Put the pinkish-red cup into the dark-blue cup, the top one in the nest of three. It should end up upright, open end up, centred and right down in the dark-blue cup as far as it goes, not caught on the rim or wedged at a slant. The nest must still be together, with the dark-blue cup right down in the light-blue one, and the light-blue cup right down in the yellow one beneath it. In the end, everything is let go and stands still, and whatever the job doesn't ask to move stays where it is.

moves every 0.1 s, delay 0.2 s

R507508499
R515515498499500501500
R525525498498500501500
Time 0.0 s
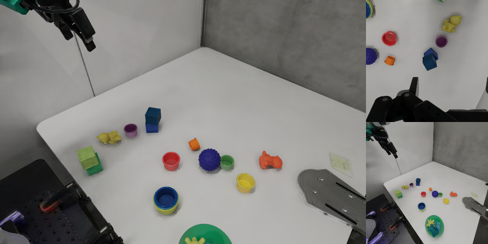C543 R434563388511597522420496559088e378483265

R534532498497500501500
R535532499497499501500
R537534499497498501500
R537535499497498500500
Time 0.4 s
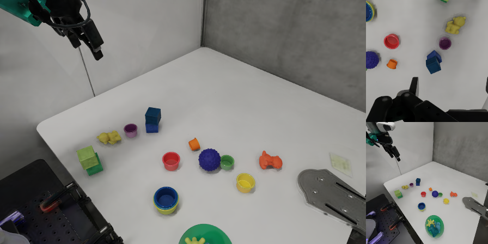C543 R439570386509598520421495561088e380482268

R538536499497498500500
R530528499497498500500
R530529499498498500500
R531530499498498500500
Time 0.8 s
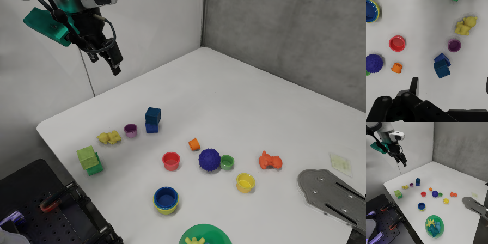C543 R448580386508598517421495561088e386480276

R535533499497498499500
R529527499498498499500
R529529500498498500500
R530531501498498500500
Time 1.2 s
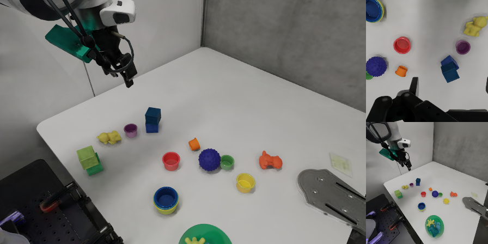C543 R454588385507599515421496561088e391479281

R534535501497498500500
R530528502497498500500
R530530503497498500500
R531532503498498500500
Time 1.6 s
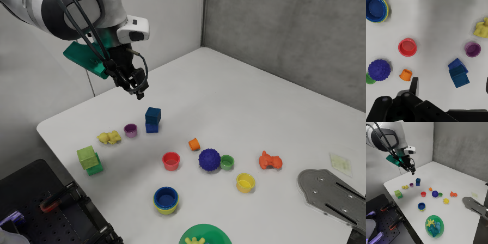C543 R462598383506599513421497561088e398479289

R534537503498498500500
R529530502498498500500
R529532502497498500500
R529534503497498500500
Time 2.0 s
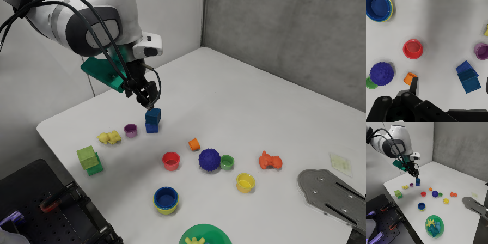C543 R468608383505599511421497562088e405480296

R531539503497498500500
R527531503498498500500
R527535503498498500500
R527537503498497500500
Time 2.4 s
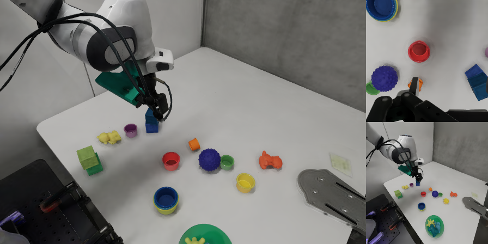C543 R474617382504600508421498562088e412483303

R528542502498497500500
R524534503498498500500
R524537503
R523539503498498500500
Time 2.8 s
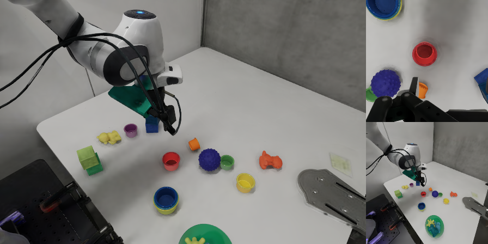C543 R479628382502600506421498562088e420487310

R524544503497498500500
R521535502498497500500
R520538503498498500500
R519538503498498500500
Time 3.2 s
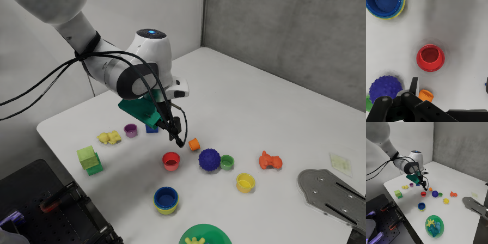C543 R482637381501600504422498562088e426491316

R518536503498498500500
R516534503498498500500
R515530504498498499500
R513525504498497499500
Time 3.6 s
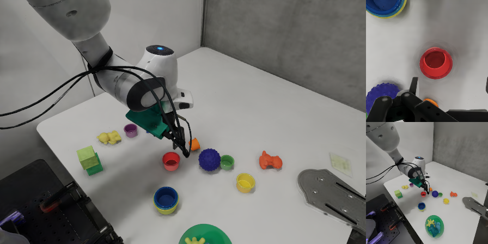C543 R485649381500600502422499562088e433498323

R512519503
R511515503
R510512503
R510511503
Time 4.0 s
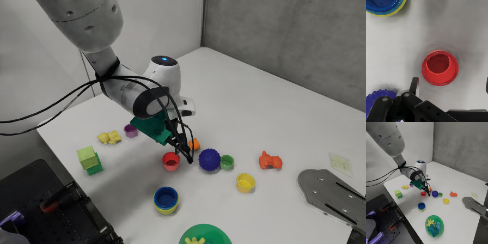C543 R486656381499600500421499561088e437503326

R509511503
R509512503
R509512502
R508509502
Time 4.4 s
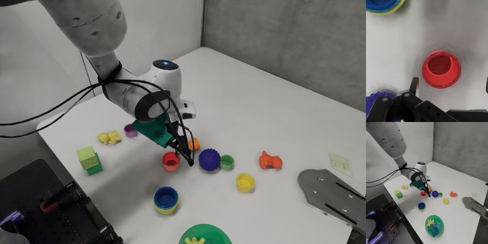C543 R486659381499600500421499561088e438505328

R508506502
R508503503
R508501503
R508501502
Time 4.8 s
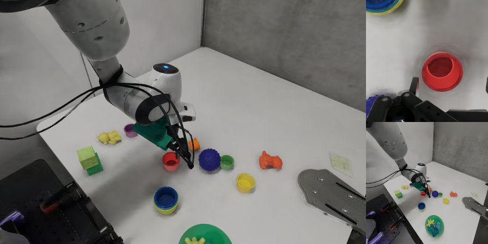C543 R486662381499600500421499561088e439507329

R507501502
R504502501
R502501501
hold
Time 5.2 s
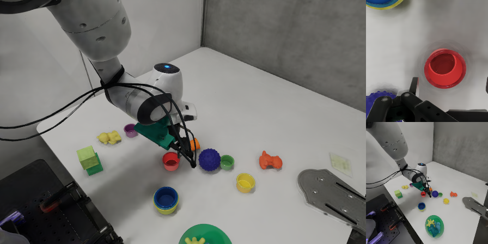C543 R488662382500600500420500561088e439507329

hold
hold
hold
hold
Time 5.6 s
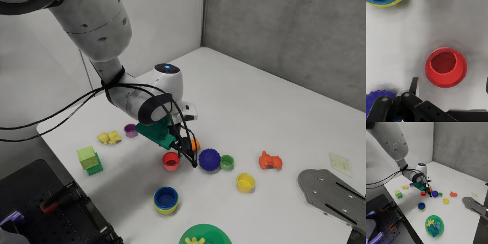C543 R489662382500600500420500560088e440508329

R500505499
R500510499
R500517499
R501522500
R501521501
R501519501
R502516502
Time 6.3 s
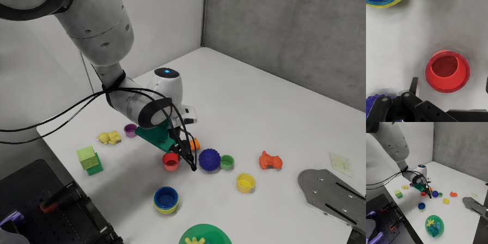C543 R488665382500600500420501560088e441510330

R502513502
R502510502
R501509501
R501509501
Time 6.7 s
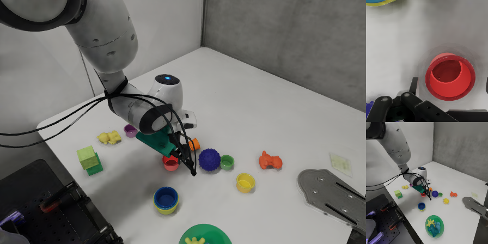C543 R489671382500600499420500560088e443514333

R500508501
R501507501
R501506501
R501504501
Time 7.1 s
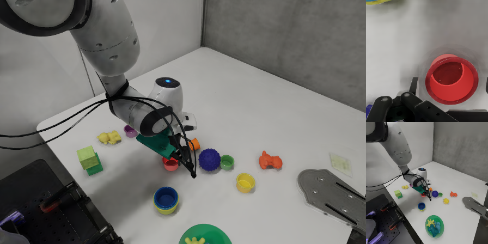C543 R489673382500600500420500560088e443515333

R500503501
R500502501
hold
hold
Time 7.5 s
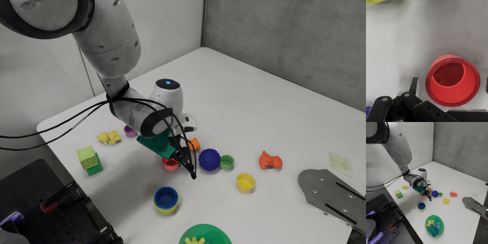C543 R489674382500600499420500560088e444516334

hold
R500500501500501500460
R500500501500501500460
R500500501500501500460
R500500500500501500460
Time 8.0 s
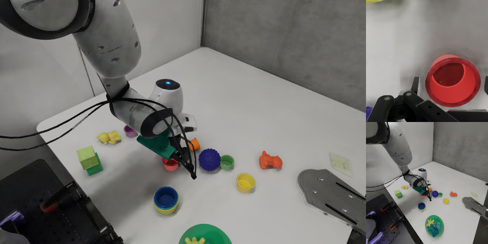C543 R489674382500600500420500560080e444516334

R499501500500501500460
R499500500500501500460
R499500500500501500460
hold
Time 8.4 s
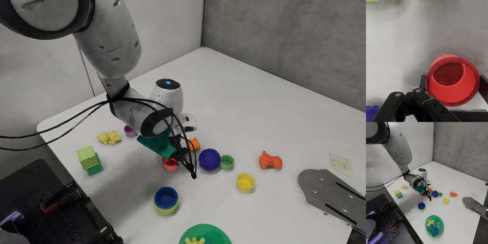C543 R489674382500600500420501560069e444516334

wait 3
R499494499
R499487499
R499473499
R499459498501500499490
R498442491502500497490
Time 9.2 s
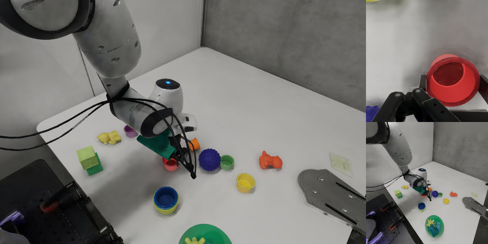C543 R489674382501600500420501560069e444516334

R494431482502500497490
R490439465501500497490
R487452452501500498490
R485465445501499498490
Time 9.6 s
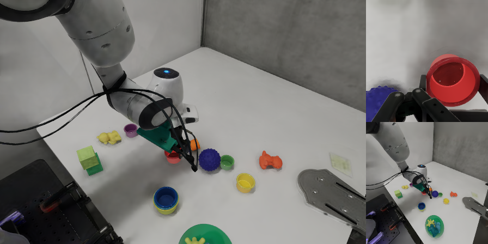C543 R491662383504600503421502561069e440509330

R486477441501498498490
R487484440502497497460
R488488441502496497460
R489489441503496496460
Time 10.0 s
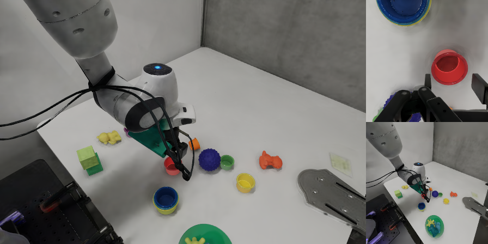C543 R490654370507600504422503563054e436500322

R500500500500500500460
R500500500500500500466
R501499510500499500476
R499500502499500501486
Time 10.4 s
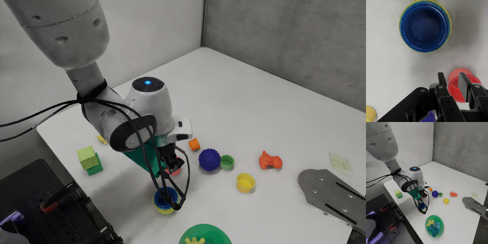C543 R489654359510599506423504563019e435497317

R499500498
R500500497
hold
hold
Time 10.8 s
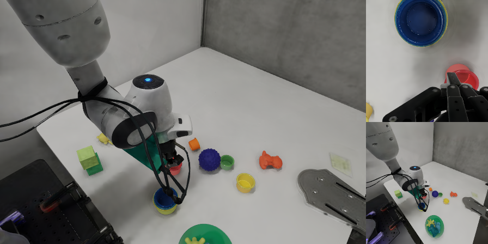C543 R489654361510599506422504563000e435497318

hold
hold
hold
hold
hold
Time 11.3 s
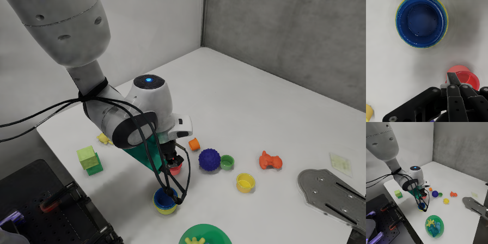C543 R489655360509599505423504563000e435497318

hold
hold
R501499509500500501540
R502499517500500502540
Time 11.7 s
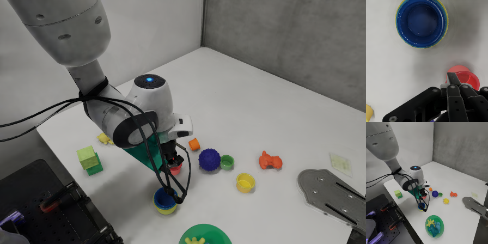C543 R489655360509599505423504563000e435497318

R504501528499500503540
R504504534499500503540
R504507534499500503540
R503512530499500503540
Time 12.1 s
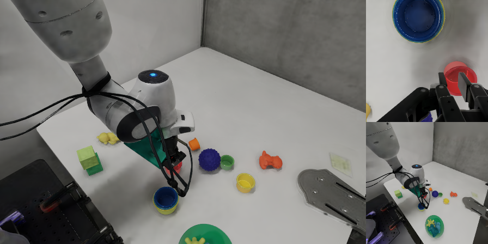C543 R489654364508600504423503563028e435498319

R503515524499500503540
R503515519499500503536
R503513514499500503527
R502513511499501503517
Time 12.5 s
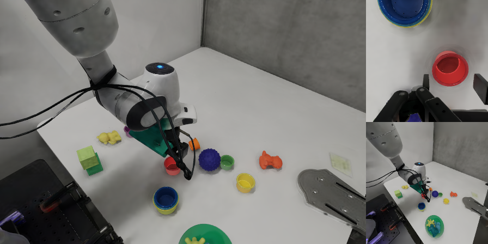C543 R490655372505600502422502563066e436500323

R501512509499501503507
R501513508499501503500
R500511507
R500511506499500503500
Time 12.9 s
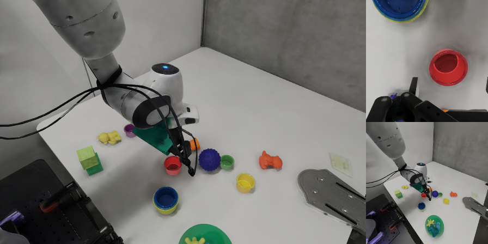C543 R490658375503600500422502563089e438503325

R500511505499500503500
R500509504
R500507504
R500505503
